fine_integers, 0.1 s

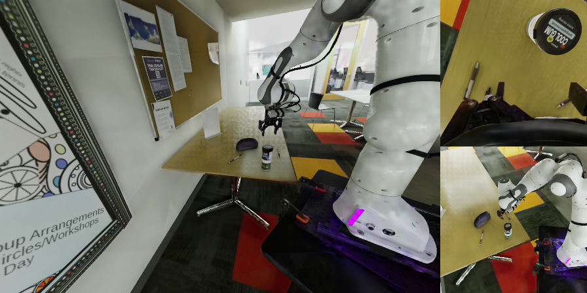R 486 -257 214, 3 -1 -100, 55 83 1, 80. Camera 58 556 590, 66 -60 -45, -69 -72 -7
48559,-25654,21422,9013,29820,38,7959

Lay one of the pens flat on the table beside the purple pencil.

50251,-29433,20565,9539,29978,-9,7959
